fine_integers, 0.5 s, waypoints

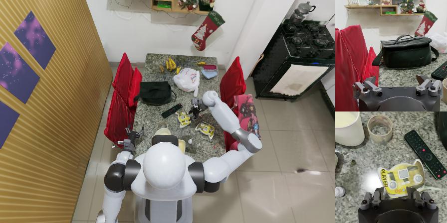R 496 -177 110, 5 34 -94, 100 4 7, 52. L 424 211 118, 96 -14 -26, -15 -99 -2, 90. Camera -154 -4 1306, 50 -1 -86, 2 -100 2
49564,-17745,11009,-20103,-21088,-4249,5201,42444,21059,11803,24246,-2016,18658,8980

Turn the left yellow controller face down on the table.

52585,-15786,11041,-19363,-24011,-1283,4630,42444,21059,11803,24247,-2016,18658,8980
